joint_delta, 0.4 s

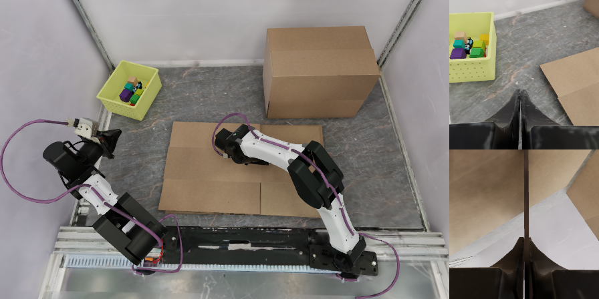R joints 54 126 96 -69 42 -27, 310 -89 79, 47 -48 -74, 85 4 52, 2. L joints 57 59 28 15 74 15, 266 418 204, 95 -30 -7, -30 -95 1, 0. Camera -166 -6 977, 46 10 -88, 13 -99 -4

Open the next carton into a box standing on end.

R483394522472409479498
